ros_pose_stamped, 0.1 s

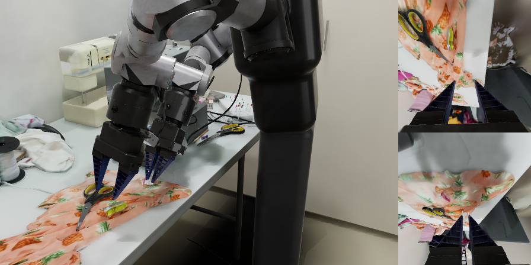R 261 205 53, 18 50 -84, -97 23 -8, 15. L 281 393 121, 21 22 -95, -93 34 -13, 49. Camera -129 1082 586, 26 -88 -39, -96 -28 0
right_pose: {position: {x: 0.2614, y: 0.2051, z: 0.0533}, orientation: {x: -0.605, y: 0.745, z: 0.143, w: 0.240}}
right_gripper: {position: 0.0153}
left_pose: {position: {x: 0.2810, y: 0.3932, z: 0.1212}, orientation: {x: -0.575, y: 0.804, z: 0.028, w: 0.153}}
left_gripper: {position: 0.0492}

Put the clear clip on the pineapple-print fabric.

right_pose: {position: {x: 0.2611, y: 0.2053, z: 0.0398}, orientation: {x: -0.604, y: 0.746, z: 0.149, w: 0.239}}
right_gripper: {position: 0.0000}
left_pose: {position: {x: 0.2810, y: 0.3933, z: 0.1213}, orientation: {x: -0.575, y: 0.803, z: 0.028, w: 0.153}}
left_gripper: {position: 0.0503}
